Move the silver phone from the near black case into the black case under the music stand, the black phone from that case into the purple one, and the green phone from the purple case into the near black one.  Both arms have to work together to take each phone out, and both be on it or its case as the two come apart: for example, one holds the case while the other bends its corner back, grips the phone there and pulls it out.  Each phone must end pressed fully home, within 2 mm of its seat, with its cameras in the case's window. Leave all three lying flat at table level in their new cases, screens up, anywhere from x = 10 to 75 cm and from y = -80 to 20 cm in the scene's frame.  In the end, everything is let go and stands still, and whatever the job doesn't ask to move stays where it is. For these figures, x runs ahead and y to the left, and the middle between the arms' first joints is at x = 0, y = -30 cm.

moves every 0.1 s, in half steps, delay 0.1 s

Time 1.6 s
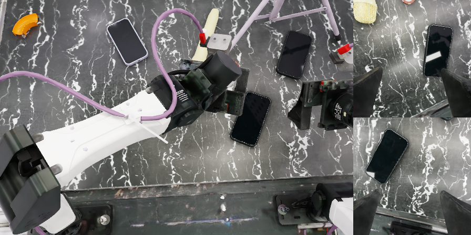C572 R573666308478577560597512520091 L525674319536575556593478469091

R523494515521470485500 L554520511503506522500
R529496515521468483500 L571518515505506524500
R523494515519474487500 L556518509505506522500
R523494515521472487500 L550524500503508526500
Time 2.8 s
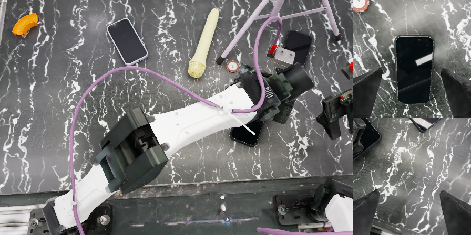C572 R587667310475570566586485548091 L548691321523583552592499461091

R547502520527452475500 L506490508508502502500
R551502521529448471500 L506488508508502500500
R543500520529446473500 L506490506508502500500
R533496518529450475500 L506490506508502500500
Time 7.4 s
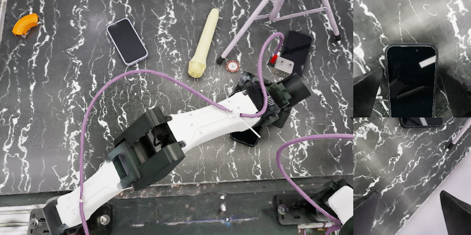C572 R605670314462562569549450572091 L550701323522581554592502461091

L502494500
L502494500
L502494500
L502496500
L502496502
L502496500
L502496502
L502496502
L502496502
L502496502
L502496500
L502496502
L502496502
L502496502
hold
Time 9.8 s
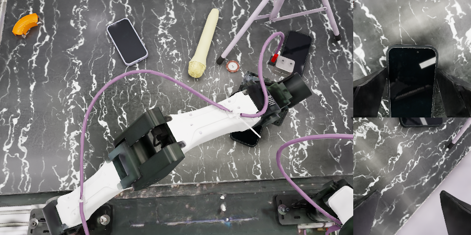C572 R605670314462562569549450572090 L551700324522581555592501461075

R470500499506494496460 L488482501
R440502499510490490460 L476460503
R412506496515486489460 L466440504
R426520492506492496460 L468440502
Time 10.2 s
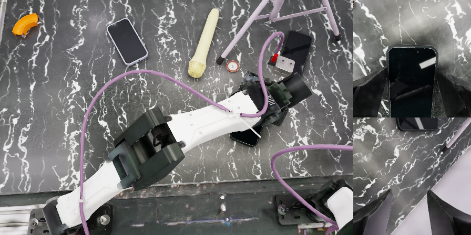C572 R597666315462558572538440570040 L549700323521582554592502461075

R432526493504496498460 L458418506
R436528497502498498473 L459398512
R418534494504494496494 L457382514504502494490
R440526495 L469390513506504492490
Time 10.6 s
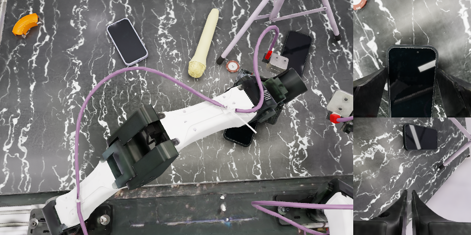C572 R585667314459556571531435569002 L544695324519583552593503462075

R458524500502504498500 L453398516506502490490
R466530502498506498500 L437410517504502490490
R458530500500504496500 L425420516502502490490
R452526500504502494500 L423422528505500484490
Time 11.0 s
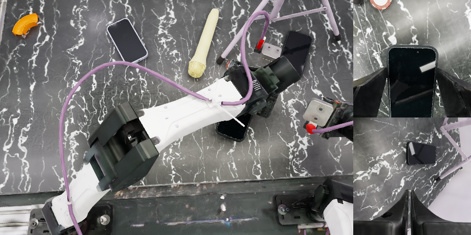C572 R576667313456554572525430567002 L535688325518584551593502464075

R462524504504506494500 L424428534507498478490
R464526506504508492500 L424438532509500474490
R484524507502510494500 L455444528509502478490
R484520509504512494500 L459448528511502477490
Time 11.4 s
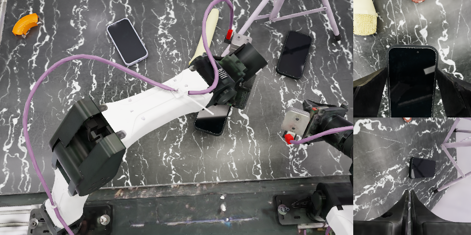C572 R566668312454553571518427566002 L520685329519584550595497469075

R479518511506512494500 L458448530511502475490
R463520510508506492500 L437456527509502474490
R474518509506506494500 L453450526509502478490
R475516513508510494500 L452444536513502477490
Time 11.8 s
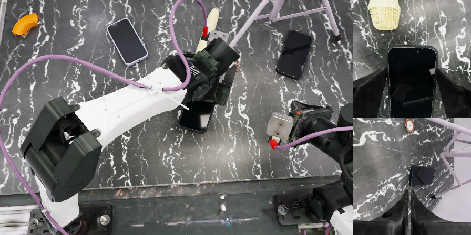C572 R559668311452552570513425565002 L510685330521584549596492472075

R467516514510510492500 L454448534513502475490
R445520511513504489500 L439458527511504475490
R459522512508504492500 L455458524511504479490
R465518518512510493500 L452454532513502479490
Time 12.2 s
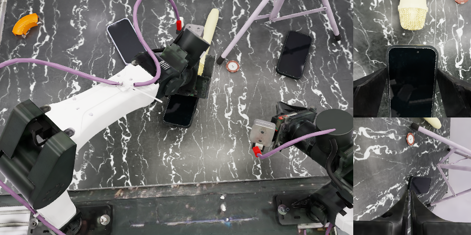C572 R550669310450552569505422562002 L499684333524583550596486476075

R461512520516510493500 L452454532515504479490
R437512515518504491500 L441458527513504477490
R453512512514504493500 L453458524513504481490
R457506516518508495500 L450456530515504481490
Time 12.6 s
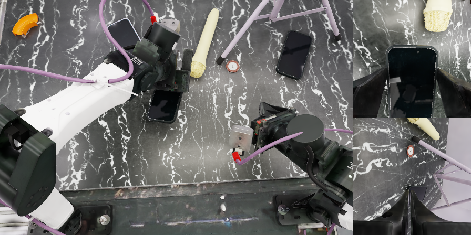C572 R540671311450552569497419559002 L488684336526582550596481481075

R449498518522506497500 L452458530515506479490
R429496515524502495500 L441462527513506477490
R443498511518502497500 L453462524513506481490
R443488515520502497500 L451460528515506481490
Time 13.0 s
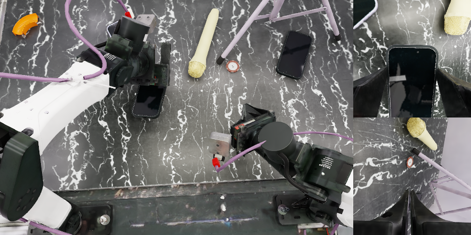C572 R531676310453553570488417555002 L476683340529581551596474486075

R433468519526500501500 L455460526515508481490
R409462518530496501500 L443462525513508479490
R427468514524496501500 L453464524515506483490
R431474515524498499500 L451462524515506483490
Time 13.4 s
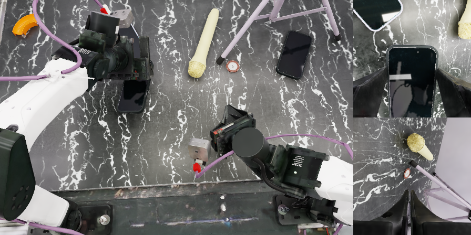C572 R521676311451551571482415549002 L466683343532580551594469489075

R429466515526496501500 L453464522515508483490
R407468513528492497500 L443462523515508481490
R429476511522494499500 L451464522515508483490
R431476511522496499500 L449468522515508485490
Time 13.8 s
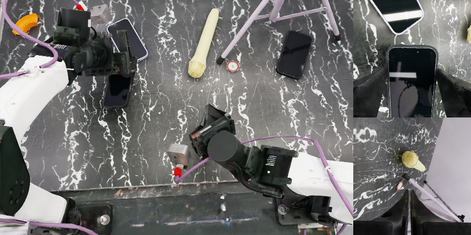C572 R509676311449548571475412541002 L455682346534578553593464493075

R429474511524496499500 L453468520513510483490
R410478508526492495500 L443470523513510481490
R430480507522494497500 L455472522511508485490
R434480507522494497500 L461484522511508487490
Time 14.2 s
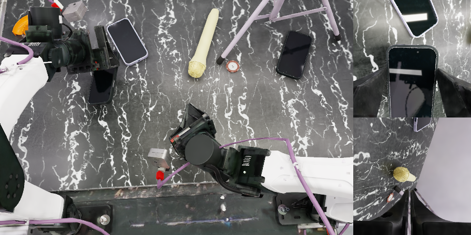C572 R497675311446545571469411532002 L443682348537575556591458496075

R430478507522494495500 L473494521511512487490
R412480506524492493500 L471502521509512484490
R430484505520494495500 L475496521511510489490
R434486503520494495500 L485498521512510491490
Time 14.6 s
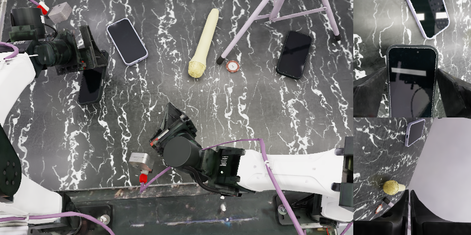C572 R485675311443542571463410524002 L438686348539575553589455498075

R434486505520494493500 L505496520516512493490
R414486504522492491500 L513504521516514493490
R432488503520494493500 L513504519516512493490
R434492503520494493500 L513514511512512495490
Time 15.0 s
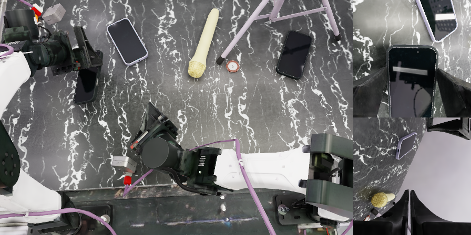C572 R474674311441540570458411516002 L436687350540573555589454497075

R434494503520494491500 L514520507512512495490
R418494506522492491500 L514526507512512495490
R411502512520492493500 L514522507512510495490
R415512520516494493500 L514512509512510495490
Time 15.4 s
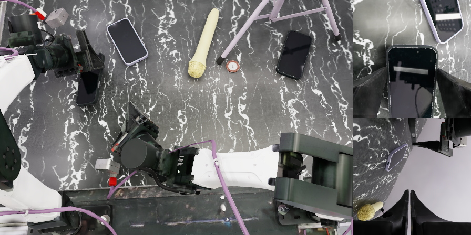C572 R461675312439538570452412506002 L437693349540574554589454497075

R439512519512498497500 L513498511512510495490
R447518525508500498500 L513494513512510495490
R459522528 L514496509512510495490
R458522530 L514498507510510494490
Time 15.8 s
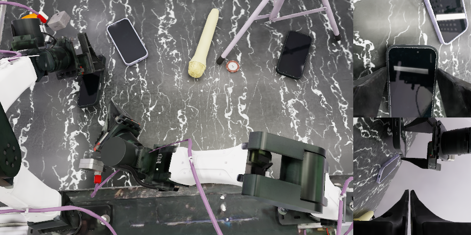C572 R452677314438536570451413502002 L436694350540573555589455496075

R464524530 L512502505510510494490
R474524531 L514504505508510494490
R479520527 L514506503508510494490
R489516519 L514502503508510494490
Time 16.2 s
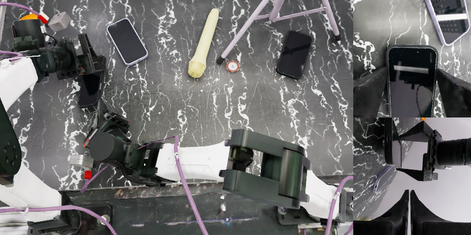C572 R446680317438536570452412502002 L436695350540573555589455496075

R493516518 L512500503510510494490
R493516518 L514498505510510494490
R489518519 L514500505510510494490
R491520522 L514500505510510494490
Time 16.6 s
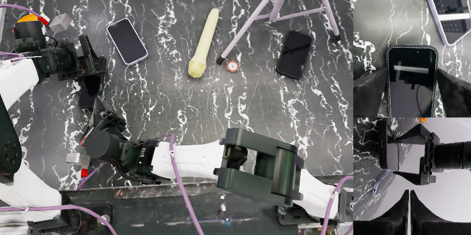C572 R443680318437535569452412502002 L436696350540573556589455496075

R491522520 L514502503508510494490
R495518518 L514502503508510494490
R497514516 L514502503508510494490
R503512512 L512502503508510494490
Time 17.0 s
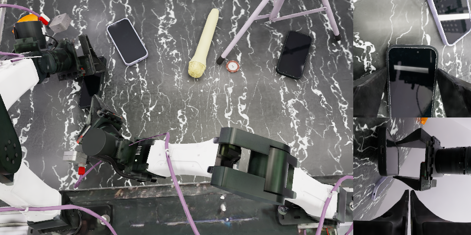C572 R442682319438536569452412502002 L436696350540573556589455496075

R505510512 L512502503508510494490
R505512512 L512502503508510494490
R505512512 L510502502508508496490
R505510512 L510504504506508498490
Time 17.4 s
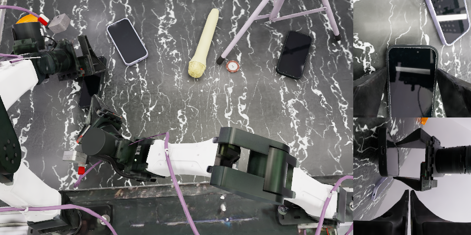C572 R442683320438536570451413502002 L437696350543571557588452494075

R504504508 L510504502504506500490
R500496504 L510504502504506500490
R498492500 L508504502504506500490
R498492500 L508504502504506500490
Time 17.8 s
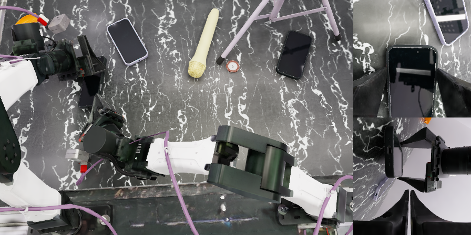C572 R443684321439537570450413502002 L437696350543570557587452494075

R500494500 L508504502504506500490
R500494500 L510504502504506500490
R500496500 L508504502504506500490
L508504502504506500490
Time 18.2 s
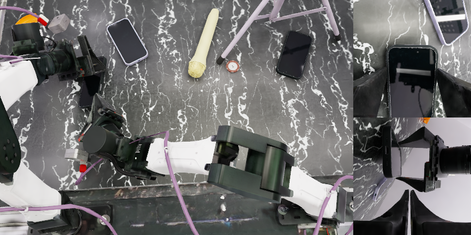C572 R443683321439536570451413502002 L437696350543570557587452494075

L508504502504506500490
L508504502504506500490
L508504502504506500490
L508504502504506500490
R494506500 L508504502502504500490
R490510500 L506506502
R486514501 L504506502500502500490
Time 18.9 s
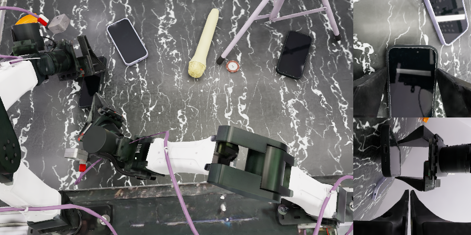C572 R442683321439535571451413502002 L437696350543570557587452493075

R486520501 L502506502
R490516502 L502506502500500500490
R490516500 L502506502
R490514502 L502506502
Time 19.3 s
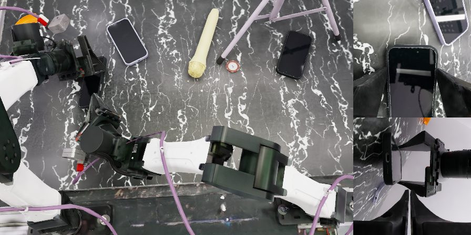C572 R440686322439536571451413502002 L437696350543570557587452493075

R490512500 L502506502
R494510500 L502506502
R496508498 L502506502
R498504500 L502506502
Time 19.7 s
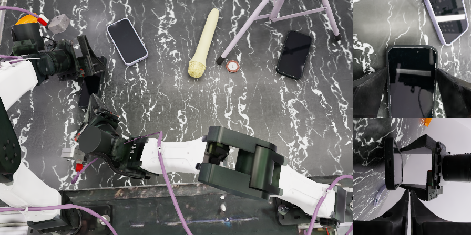C572 R439687322439536571451413502002 L437696350543570557587452493075

L502506502
L502506502
R498504498 L502506502
R500504498 L502506502
R500504498 L502506502
L502506502
L502506502
R500502500500500500540 L502506502
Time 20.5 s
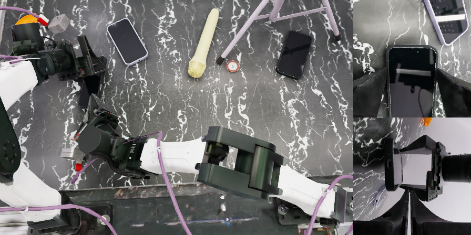C572 R439687322439535571451413502007 L437696350543570557587452493075

R502502500500500500540 L502506502
R500502500500500500540 L502506502
R502504498500500498536 L502506502
R502508498498500498532 L502506502
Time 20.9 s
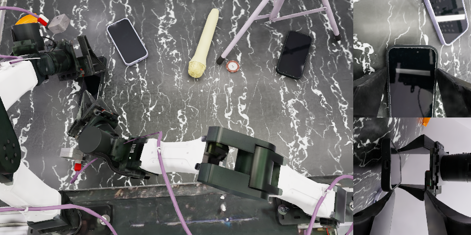C572 R438684322438532572455411500065 L437696350543570557587452493075

R506518498496500494519 L502506502
R510530498494498490500 L502506502
R508526498494498492500 L502506502
R508524498496498494500 L502506502
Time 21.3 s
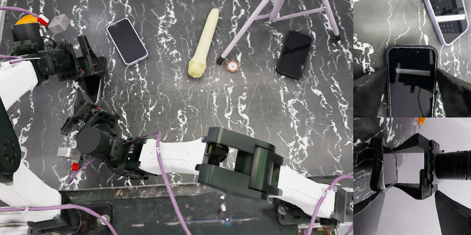C572 R438684322438533572453412500075 L437696350543570557587452493075

R506520498496498496500 L502506502
R506516498 L502506502
R506514498 L502506502
R504510500 L502506502
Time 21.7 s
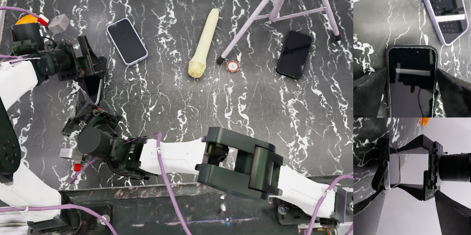C572 R439687322439535571451413501075 L437696350543570557587452493075

L502506502
L502506502
L502506502
L502506502
L502506502
R496498502 L502506502
R494500504 L502506502
R492500506 L502506502
R488502507 L502506502
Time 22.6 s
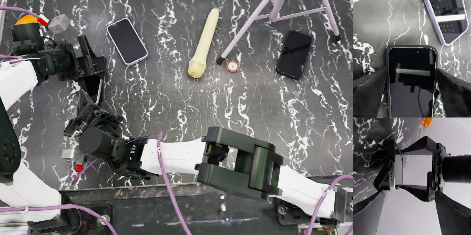C572 R439688322439536570451413502075 L437696350543570557587452493075

R486500509 L502506502
R481492511 L502506502
R483498511498494502486 L502506502
R487506511494486502486 L502506502
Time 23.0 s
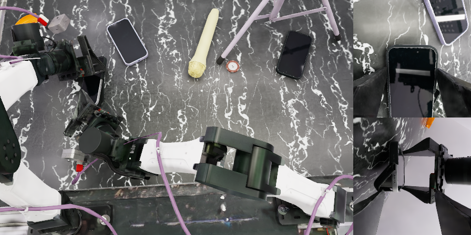C572 R438689322438537570450413502067 L437696350543570557587452493075

R491510512490478502475 L502506502
R496508510488476503485 L502506502
R498508508488472503475 L502506502
R496504506486468505486 L502506502
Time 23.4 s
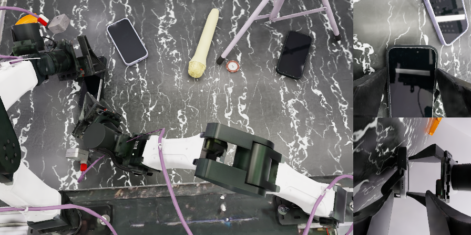C572 R439692323434540563451413503043 L437696350543570557587452493075

R496506506486468503476 L502506502
R496502504486466503486 L502506502
R496500504492474502490 L502506502
R494490500496482502500 L502506500
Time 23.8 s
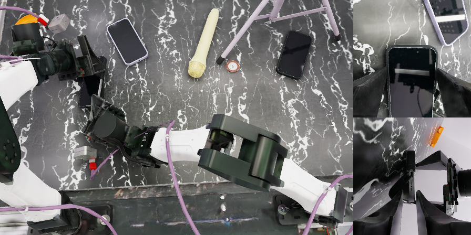C572 R439695324426543551452412503019 L437696351543570557587452493075

R494490502498488500500 L502506500
R496490502500490500500 L502506500
R496490502500490500500 L502506500
R496490502500492500500 L502506500
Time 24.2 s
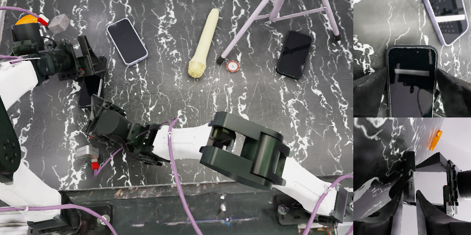C572 R439695324425543550452412503019 L437696351543570557587452493075

R496490502500492500481 L502506500
R496490502500492500481 L502506500
R496490502500492500488 L502506500
R498494502498494498492 L502506500
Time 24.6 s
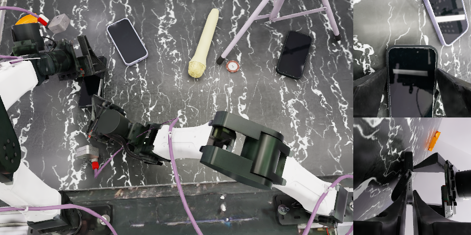C572 R439695324424542550453412502008 L437696351543570557587452493075

R498494500498494498492 L502506500
R498494500498494498492 L502506500
R498482500498494494492 L502506500
R496468500498494490492 L502506500
R492454498497496486492 L502506500
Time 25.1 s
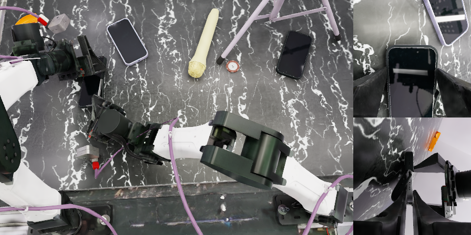C572 R439695324424543548452413502008 L437696351543570557587452493075

R488440495497498482492 L502506500
R482428497501498484493 L502506500
R476418497503498486492 L502506500
R476424501504498496492 L502506500
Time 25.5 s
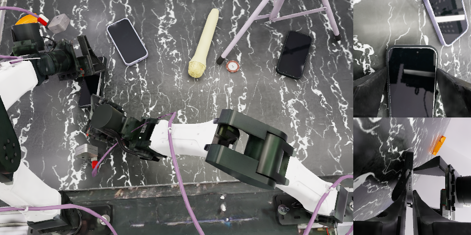C572 R438694324429553546443418505008 L437696351543570557587452493075

R476428503506500504493 L502506500
R476430501508500508493 L502506500
R478430501508500510493 L502506500
R478430501507500512493 L502506500
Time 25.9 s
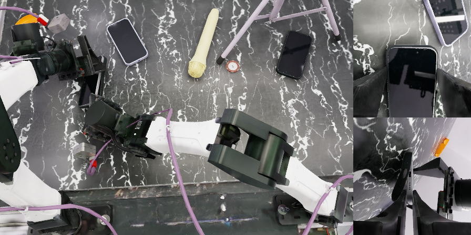C572 R438693324431556545440420506008 L437696351543570557587451493075

R478432501509498512493 L502506500
R478432501509498512493 L502506500
R478432501509498512493 L502506500
R478434503507498512493 L502506500
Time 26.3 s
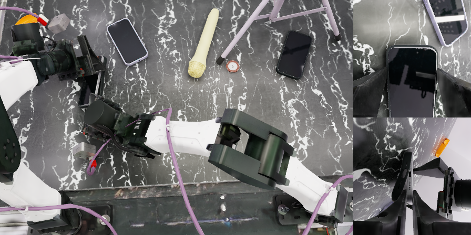C572 R438693324431557545439421506008 L437696351543570557587451493075

R480438505507500514493 L502506500
R486446505507500512493 L502506500
R492460504508500508493 L502506498
R494470504506500506493 L502506498
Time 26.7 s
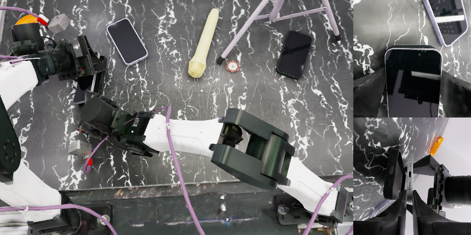C572 R436688324429554545442419505008 L437696351544569558587451493075

R494478502506500506493 L500506496
R496482504504502506493 L498506496
R496484504504502506492 L498506496
R498486504 L498506496
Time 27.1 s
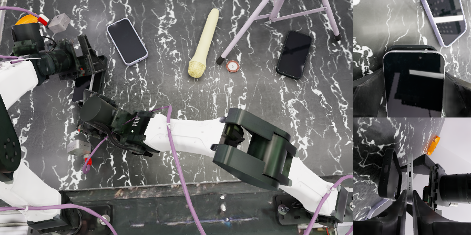C572 R436686324428553545443418504008 L437696351544569558587451492075

R498490502 L498506496
R500494502 L498506496
L498506496
L498506496
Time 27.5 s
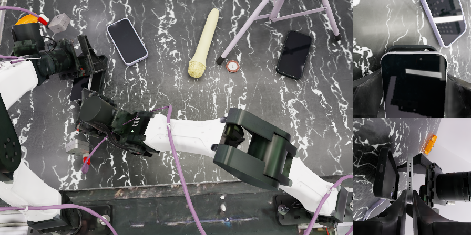C572 R435685325427551546444417503008 L437696351544569558587451492075

L498506494
L498506494
R506504500502502506493 L500508496498498510490
R508506500501502512493 L500508496499498516490
R512510501503502518493 L502510496499498522490
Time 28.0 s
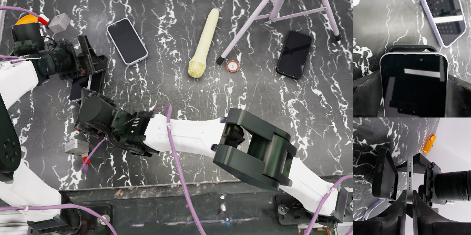C572 R435684325426548547447416502008 L438696352544569558587452492075

R518522497501500520493 L502512494501498528490
R518528497501500522493 L500512494501498530490
R518530497499500524493 L500512492501498530490
R516530497499500524493 L498512494501498530490
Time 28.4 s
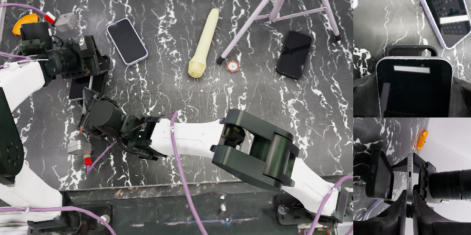C572 R437684324421537549457410500008 L439697352535573559593463491075

R514532497497498526493 L498510494503498530490
R510530496497496522493 L496510492501498526490
R506530496497496520493 L494508492501498522490
R500528496499494514493 L492506492499498516514
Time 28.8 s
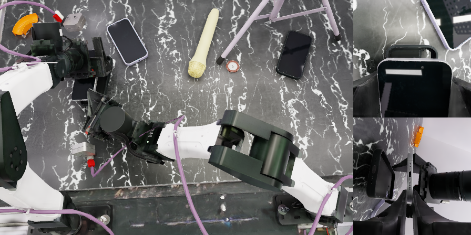C572 R439685324419531550464407501008 L440698352528575560595472490075

R498526498500494510493 L492506492499498512513
R496526498502494508493 L490506492500498510513
R494526496502492506493 L492506490498498508500
R492526496502492506493 L491506488496498508500
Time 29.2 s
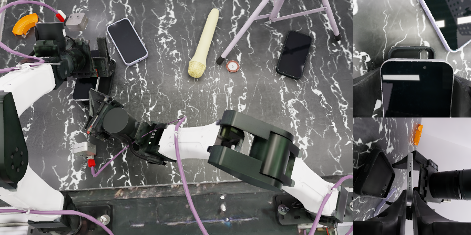C572 R439685324419530551467406502008 L440698353527574561596475489087

R492524496502492504493 L493504486494498506500
R494520496500492502493 L495502488494498504500
R498518498500494500493 L493490478484500499500
R502516498 L487478469474502497500
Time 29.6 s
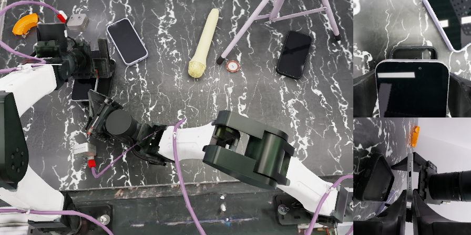C572 R438686324417525549471404500008 L439698352524576561597478489087

R502516498 L486466465466504496500
R506518500496500494493 L488460467466504494500
R510526502494502490493 L487456479474504493500
R510532502495504488493 L491468488482502491500
